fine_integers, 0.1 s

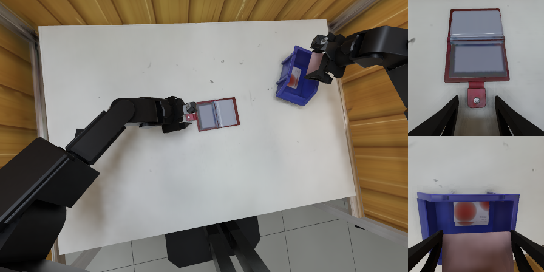R 536 -314 120, 22 14 -96, 91 -39 15, 84. L 419 112 33, 1 -67 -74, -100 -2 1, 47. Camera 320 148 612, 4 -15 -99, -12 -98 14
53588,-31380,11958,25771,17370,4186,8442,41884,11157,3296,18138,-17732,6897,4667

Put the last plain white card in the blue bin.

53281,-31261,8590,25879,17519,3940,7372,41931,11139,3464,18143,-17729,7003,4722
